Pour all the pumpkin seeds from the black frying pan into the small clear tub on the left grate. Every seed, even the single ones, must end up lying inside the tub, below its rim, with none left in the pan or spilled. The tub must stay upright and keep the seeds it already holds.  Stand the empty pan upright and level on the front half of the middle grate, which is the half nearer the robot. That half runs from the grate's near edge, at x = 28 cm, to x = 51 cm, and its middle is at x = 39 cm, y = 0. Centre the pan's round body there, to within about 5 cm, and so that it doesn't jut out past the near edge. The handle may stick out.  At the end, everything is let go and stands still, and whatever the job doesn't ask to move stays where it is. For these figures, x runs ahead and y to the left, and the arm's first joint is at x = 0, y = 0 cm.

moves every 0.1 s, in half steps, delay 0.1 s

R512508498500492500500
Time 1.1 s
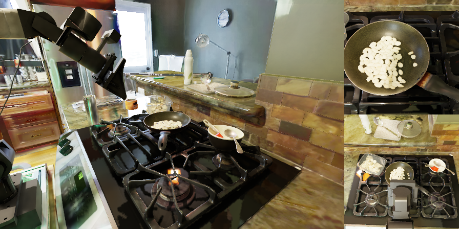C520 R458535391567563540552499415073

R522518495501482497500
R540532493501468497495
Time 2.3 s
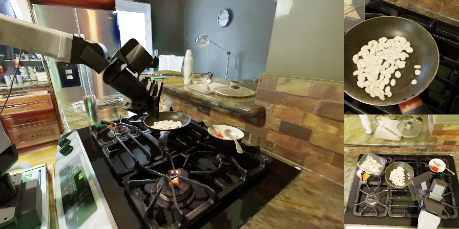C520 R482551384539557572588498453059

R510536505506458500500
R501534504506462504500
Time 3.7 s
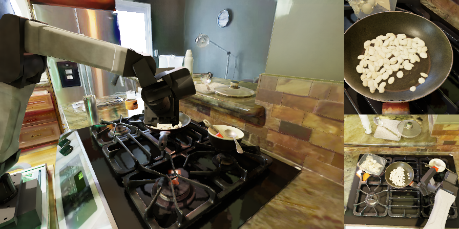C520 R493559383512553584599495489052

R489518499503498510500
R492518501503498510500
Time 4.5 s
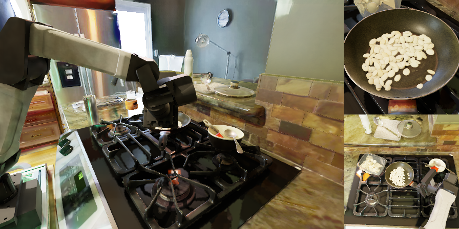C520 R491562383509552585600500490052

hold
R501516510504500499500
R504534520510498497500
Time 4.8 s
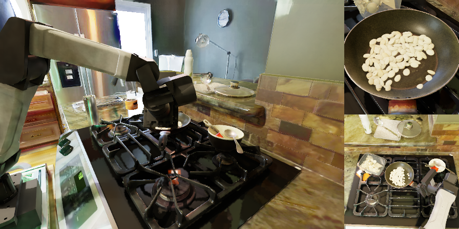C520 R491562383509552585600499490052

R504536520510498499500
R503538522510498499500
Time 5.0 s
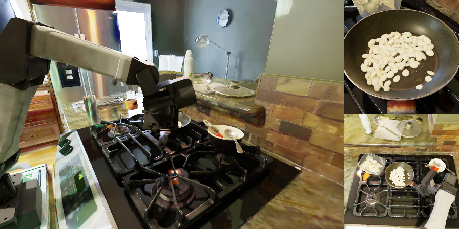C520 R491564384509550586600499490052

R507532523510498497500
R505536523510498499500
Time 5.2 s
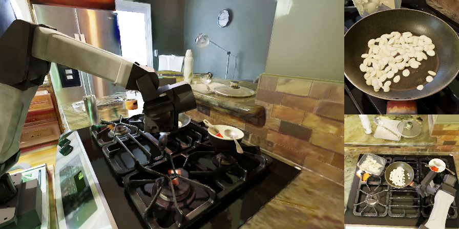C520 R492566384509548587600498490052

R505536522509500501500
R505534522507498502500
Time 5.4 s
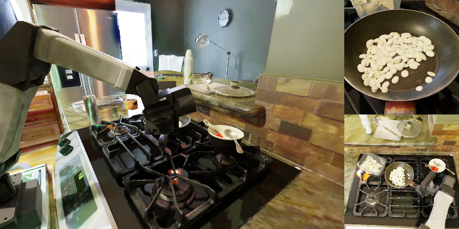C520 R492568385510546588600498490052

R500532521505498503500
R500530521505498503500
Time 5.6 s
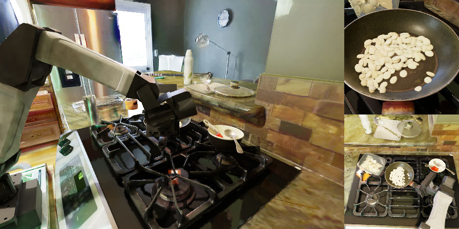C520 R493569386510545589599498490052

R496530520505498503500
R496532520505498503500
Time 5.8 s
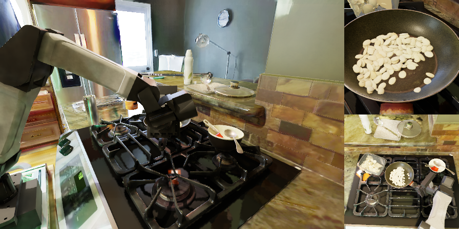C520 R493570387510544589600497490052

R495528516
R496524514
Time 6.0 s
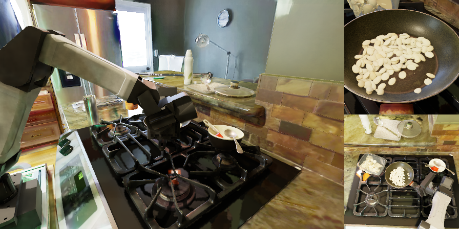C520 R493572387510543590600497491052

R495518512
R495516510
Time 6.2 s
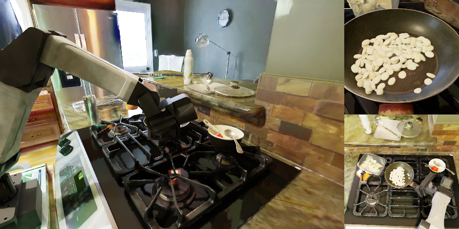C520 R494572388510542590600497491052

R493516511
R492516509
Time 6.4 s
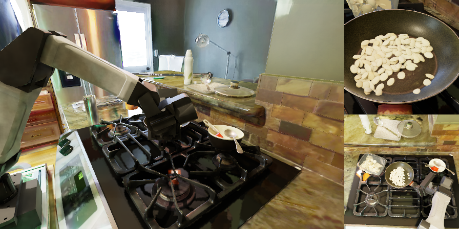C520 R494572388510542590600497491052

R492516509
R493512504
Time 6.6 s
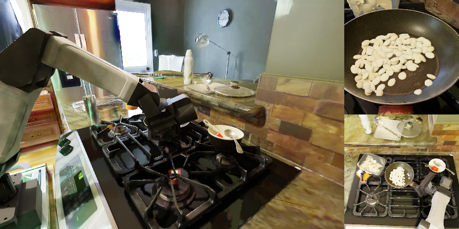C520 R493573388509542590600498491052

R496506501
hold
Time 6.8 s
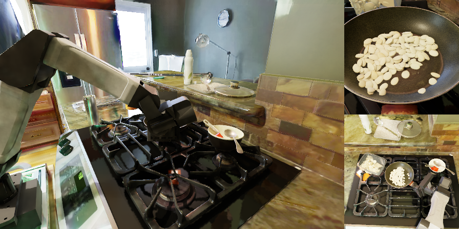C520 R493574389508542590600499491052

hold
hold
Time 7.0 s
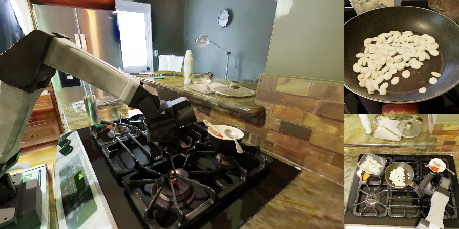C520 R493574389508542590600499491052

R500498500500500500460
R500498500500500500460
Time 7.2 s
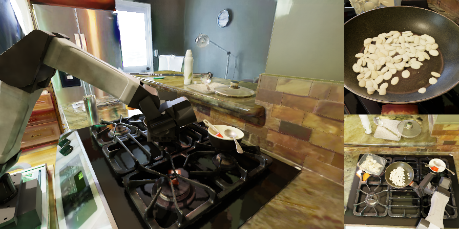C520 R493574389508542590600499491046

R500498500500500500460
R502498499500500500474
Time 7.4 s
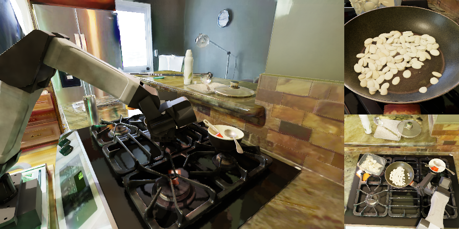C520 R493574389508542590600499491027

R502498499500500500474
R502498499500500500474
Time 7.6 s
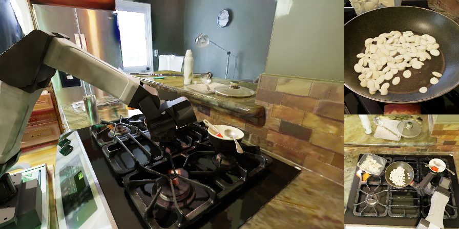C520 R493574389508542590600499491027

R501476491502502499490
R501456483503504501490
R493418483504514501490
R485384486506522500490
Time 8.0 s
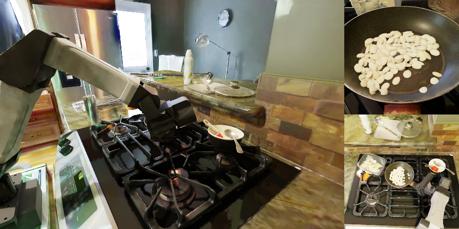C520 R492574389508542590600500491027

R483366499506534494490
R490350516509540482490
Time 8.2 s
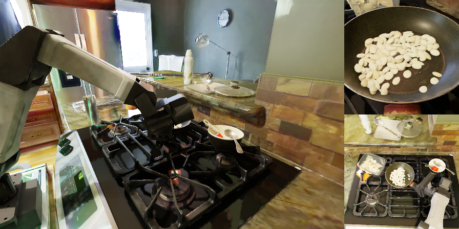C520 R489572387511545589599506485027

R506356538509542470490
R520366555509544463490
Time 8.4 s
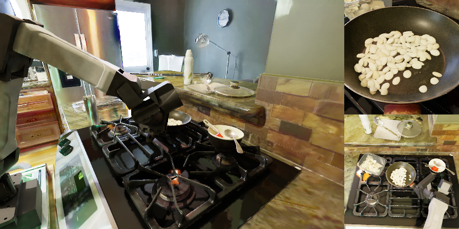C520 R486566387520547586596507473027

R527390552508534466490
R534406540509528468490
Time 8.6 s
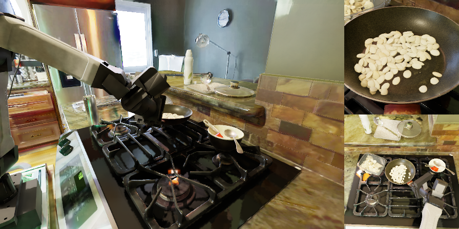C520 R484561391529548583594504465027

R539412523509524468490
R538414513508522466490
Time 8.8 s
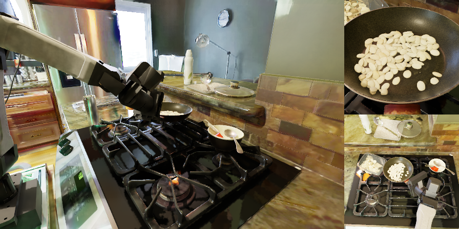C520 R484561395533548581592504460027

R533408512508518466490
R532402515511512463490
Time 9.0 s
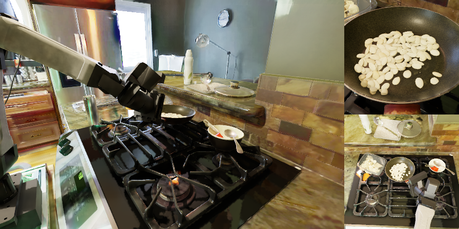C520 R485562394538550577589504454027

R531398517513504462490
R528400514513500462490
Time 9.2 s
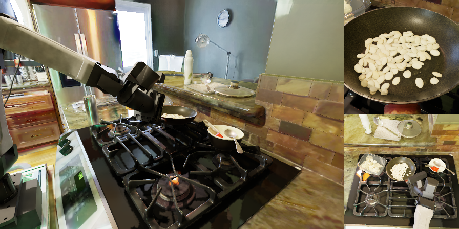C520 R485562395541551576587503451027

R529402512511500463490
R528404510511500463490
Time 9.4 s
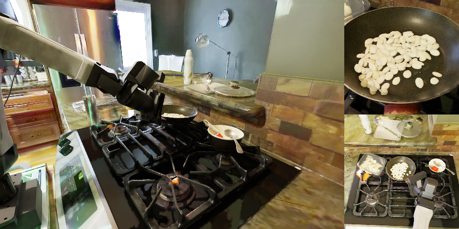C520 R485562395541551576587503451027

R527404512511498463490
R527408512512498465490
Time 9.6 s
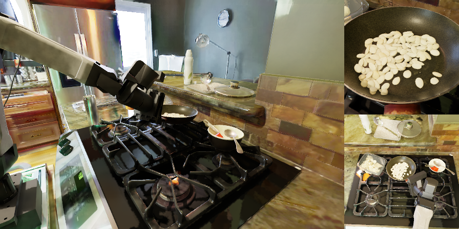C520 R486560395542550575587502450027

R525424511511498469490
R520448510508498479490
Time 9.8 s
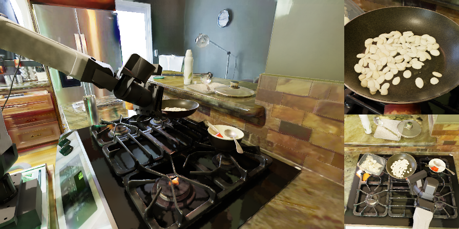C520 R487555395546545576587497450027

R516474510505498488490
R509490508503498495490
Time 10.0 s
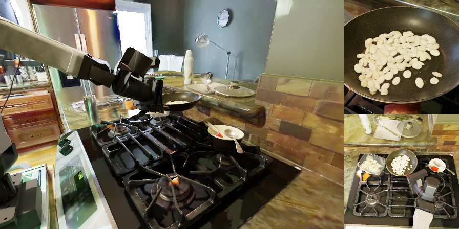C520 R488551396549541577586492450027

R504496505
R503498503
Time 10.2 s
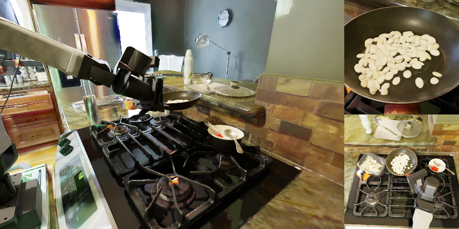C520 R489550396549540577586492450027

R504498501
R504500501
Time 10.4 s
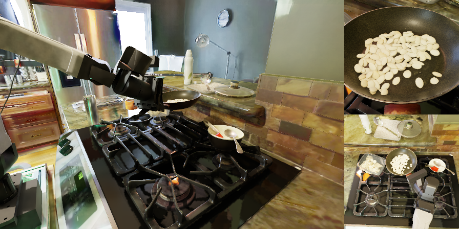C520 R488550397548540578586492450027

R504500501
R504502499
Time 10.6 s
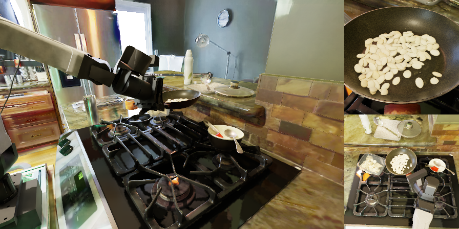C520 R489549397548539578587491451027

R502506499
R502508499
